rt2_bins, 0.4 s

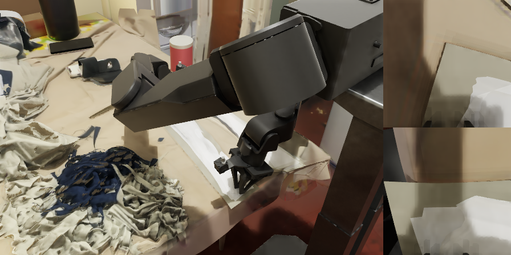R 127 83 18, 5 26 -97, 98 -19 0, 18. L 524 15 18, 4 -27 -96, -99 -12 -1, 19. Camera -284 582 735, 60 -49 -63, -64 -77 0

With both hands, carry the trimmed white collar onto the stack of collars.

0 128 129 129 129 128 129 255 129 128 130 125 127 128 255
